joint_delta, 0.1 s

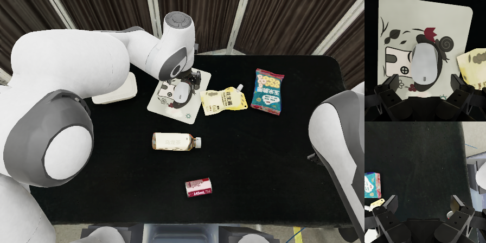R joints -9 -41 -5 -153 -4 111 47, 316 -334 301, -3 0 -100, -97 23 3, 85. L joints 1 33 -24 -108 18 138 -67, 596 17 87, 2 -1 -100, -18 -98 1, 85. Camera 145 -12 844, 36 2 -93, 4 -100 -1

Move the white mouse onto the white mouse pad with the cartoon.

L514443484483474452530501
